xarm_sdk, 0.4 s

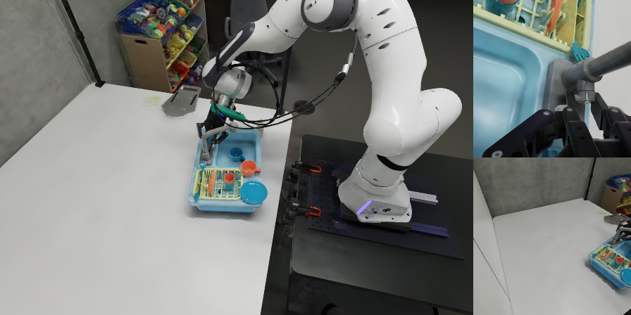R 575 -116 138, 20 68 -71, 83 27 49, 23. Camera 300 543 908, 14 -63 -76, -98 -22 0
arm.set_servo_cartesian([574.8, -116.1, 138.1, 145.3, -30.8, 127.3])
arm.set_gripper_position(221)

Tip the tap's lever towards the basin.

arm.set_servo_cartesian([573.6, -115.7, 139.3, 145.8, -30.8, 127.3])
arm.set_gripper_position(444)
